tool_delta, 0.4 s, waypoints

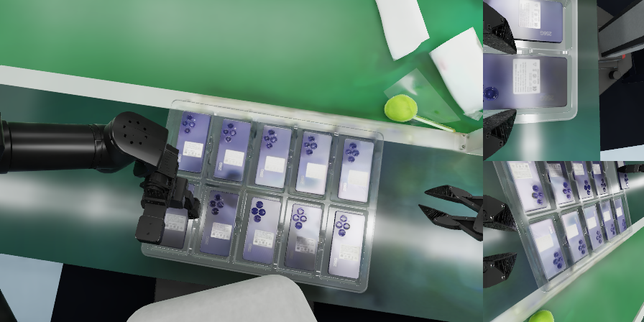R 418 876 55, -62 71 34, 49 1 87, 29. L -166 957 26, -6 94 -33, -99 0 17, 76. Camera 1011, 0 99 16, 100 0 0

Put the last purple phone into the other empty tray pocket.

R500500500500500500501 L500500507500500500484
